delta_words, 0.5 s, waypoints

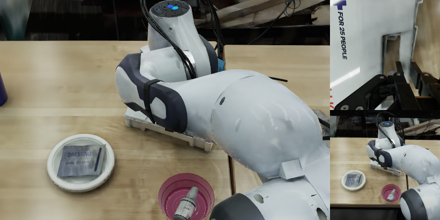R 3 845 656, 0 100 0, -31 0 -95, 18. Camera 900, -1 77 64, 100 1 0

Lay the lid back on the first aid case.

R left 3 up 2 away 2 tipaway 0 close 18
